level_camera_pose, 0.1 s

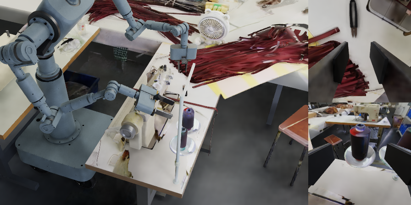R 80 1328 1350, 91 41 -11, -13 0 -99, 88. L 174 1490 1867, 0 100 -1, -100 0 -6, 36. Camera 1620, 0 69 73, 100 0 0
R520832588591541489487500401088 L544872717500600499400500494036

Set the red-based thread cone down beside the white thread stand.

R523834587590542489487500401088
